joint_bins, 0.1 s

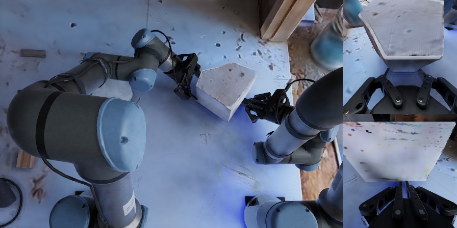R joints -87 -129 -150 51 131 -37, 413 -240 22, 47 68 -56, 82 -58 -1, 12. L joints -97 -116 -113 -54 47 105, 454 -71 36, -25 -65 -71, -95 32 3, 84. Camera 74 16 973, 29 2 -96, 3 -100 -1

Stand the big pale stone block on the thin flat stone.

129 128 128 129 127 129 35 129 128 128 127 128 129 218
